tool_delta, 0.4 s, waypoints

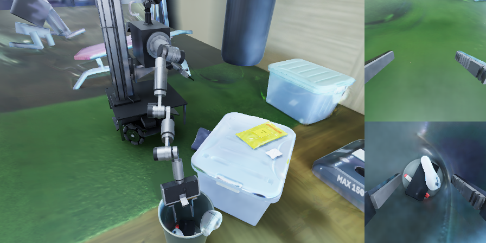R 8 895 564, 11 94 -33, -94 -1 -34, 74. L 86 886 2077, 68 66 32, 41 3 -91, 92. Base. Camera 1104, 0 56 83, 100 0 0

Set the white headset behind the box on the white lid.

R505498487500500500501 L500500500
